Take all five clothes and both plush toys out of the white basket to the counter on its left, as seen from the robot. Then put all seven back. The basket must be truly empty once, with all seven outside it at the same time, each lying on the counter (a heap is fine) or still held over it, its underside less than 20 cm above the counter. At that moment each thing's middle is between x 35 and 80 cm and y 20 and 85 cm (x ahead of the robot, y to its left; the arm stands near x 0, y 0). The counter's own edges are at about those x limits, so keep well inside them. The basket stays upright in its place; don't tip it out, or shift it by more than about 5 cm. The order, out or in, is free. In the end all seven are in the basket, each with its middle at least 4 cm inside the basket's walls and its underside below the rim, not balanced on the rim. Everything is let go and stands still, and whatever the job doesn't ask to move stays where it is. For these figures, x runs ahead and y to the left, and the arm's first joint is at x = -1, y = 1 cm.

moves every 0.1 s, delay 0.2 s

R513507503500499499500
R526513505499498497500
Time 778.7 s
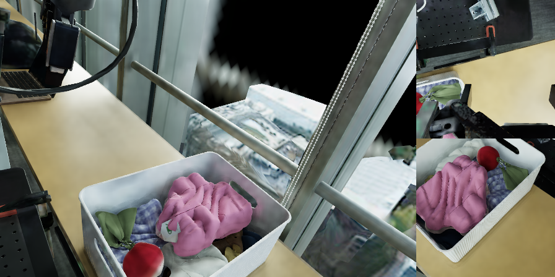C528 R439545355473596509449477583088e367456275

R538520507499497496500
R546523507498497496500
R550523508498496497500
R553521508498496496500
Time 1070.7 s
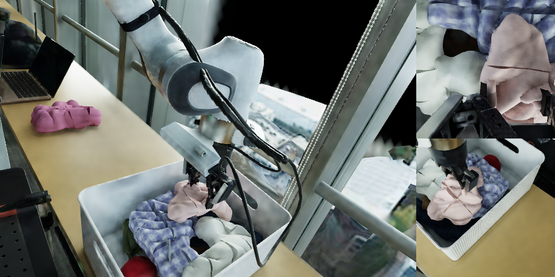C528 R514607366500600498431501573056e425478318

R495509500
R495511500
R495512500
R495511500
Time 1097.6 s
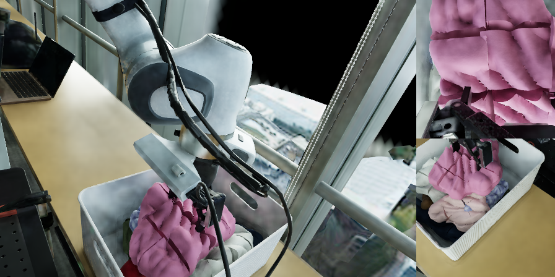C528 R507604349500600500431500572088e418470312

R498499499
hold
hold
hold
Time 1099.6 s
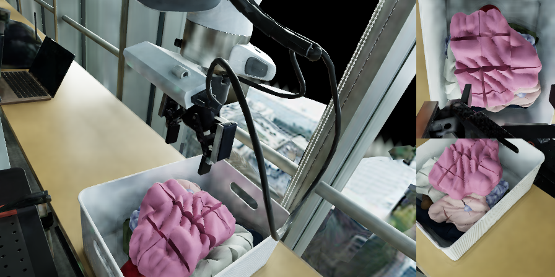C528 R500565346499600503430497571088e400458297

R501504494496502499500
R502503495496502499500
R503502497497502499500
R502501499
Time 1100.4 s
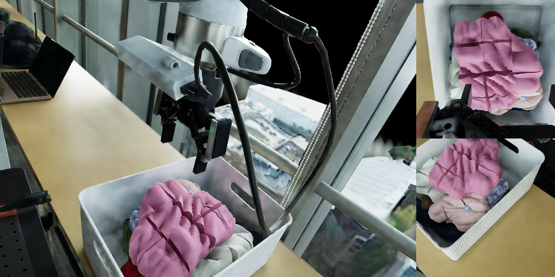C528 R499566344500600500431500572088e398458295

hold
hold
R502499501
R502499501
R502499501
R502499501
R502499501
R502499501
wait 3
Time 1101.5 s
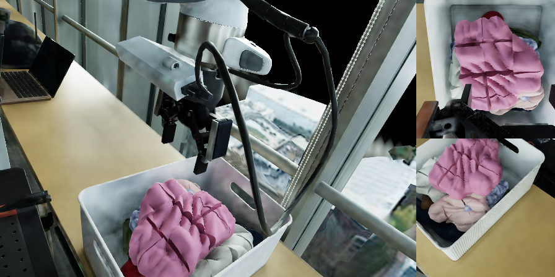C528 R499566344500600500431500573088e398458296

hold
hold
hold
hold
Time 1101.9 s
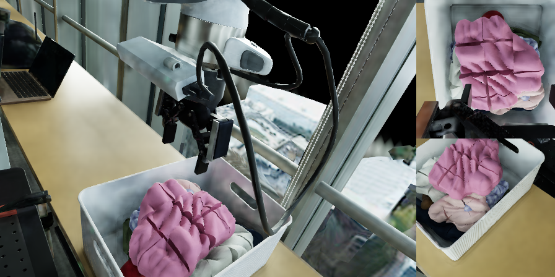C528 R499566344500600500431500573088e398458296

hold
hold
hold
hold
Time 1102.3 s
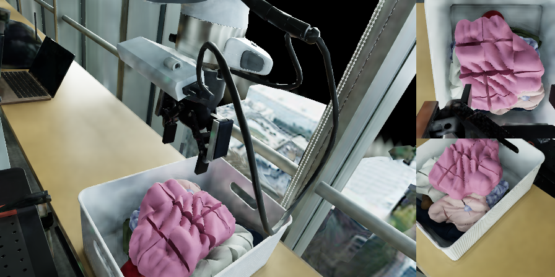C528 R499566344500600500431500573088e398458296

hold
hold
hold
hold
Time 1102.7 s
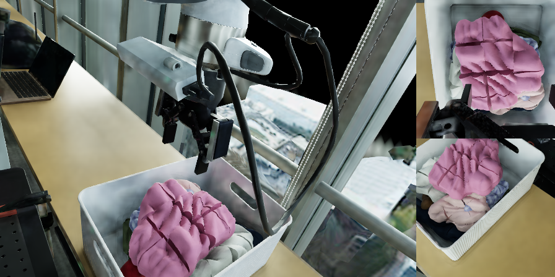C528 R499566344500600500431500573088e398458296

done
